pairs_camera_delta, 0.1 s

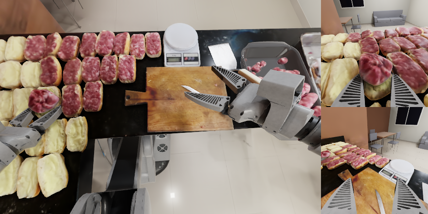R 127 -80 387, -64 -49 60, 71 -66 22, 119. L -426 0 474, 1 -63 78, 100 8 5, 77. Camera 494, 4 -27 -96

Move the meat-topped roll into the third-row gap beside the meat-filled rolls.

R: position x=+0 y=+0 z=+0 grip=+1 | L: position x=+0 y=+6 z=-11 grip=+2
